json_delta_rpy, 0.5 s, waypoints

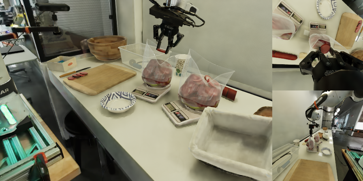R 619 -168 206, -7 26 -96, -22 94 27, 43. Camera 1 -667 416, 59 66 -47, 73 -68 -3

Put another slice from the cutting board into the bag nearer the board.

{"arm": {"position": {"x": -5.8, "y": 12.7, "z": -33.2}, "rotation": {"roll": 0.3, "pitch": 0.1, "yaw": 0.5}, "grip": 0.09}}
